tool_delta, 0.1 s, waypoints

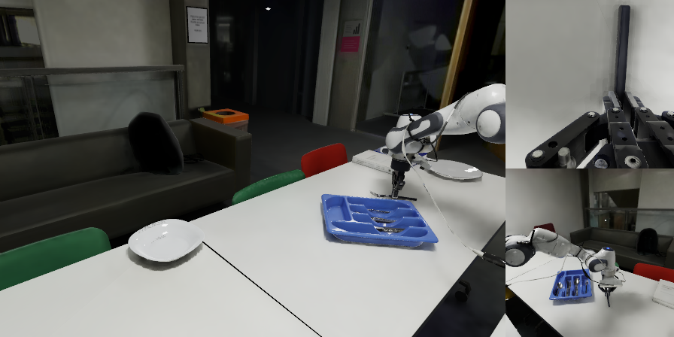R 625 594 1256, 0 100 0, -18 0 -98, 11. Camera 615, 1 37 93, 100 -3 0

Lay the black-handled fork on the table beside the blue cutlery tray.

R497496500500500497489
